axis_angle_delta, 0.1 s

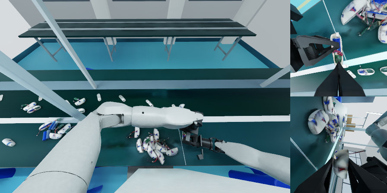R 293 -219 96, 25 95 -20, -1 21 98, 37. L 338 -221 137, 1 -12 -99, 39 92 -10, 0. Base. Head 0 54. Camera 160 59 791, 58 0 -81, 0 -100 0

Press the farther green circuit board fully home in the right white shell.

right rotation: 0.96 -0.21 0.21 0.1; gripper: 0.0
left position: -1.3 0.1 -1.0; rotation: -0.40 -0.42 -0.82 1.7
head: 0.0 0.1
